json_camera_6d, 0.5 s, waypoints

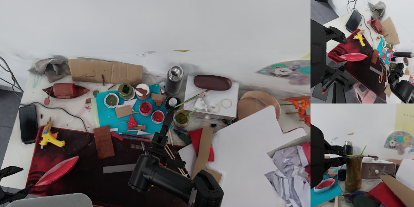R 73 28 1128, 38 -89 26, 5 30 95, 4. L -496 287 1050, 49 -14 86, 59 78 -21, 71. Camera 1207, 0 -26 -96
{"right": {"position": [0.073, 0.028, 1.128], "rotation": [0.923, 0.350, -0.162, 0.052, 0.305, 0.951], "gripper": 0.004}, "left": {"position": [-0.496, 0.287, 1.050], "rotation": [0.635, -0.615, -0.468, 0.594, 0.775, -0.213], "gripper": 0.071}}

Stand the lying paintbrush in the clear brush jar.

{"right": {"position": [0.041, 0.016, 1.012], "rotation": [0.799, 0.545, 0.252, -0.499, 0.369, 0.784], "gripper": 0.000}, "left": {"position": [-0.496, 0.287, 1.050], "rotation": [0.635, -0.615, -0.467, 0.594, 0.776, -0.213], "gripper": 0.072}}
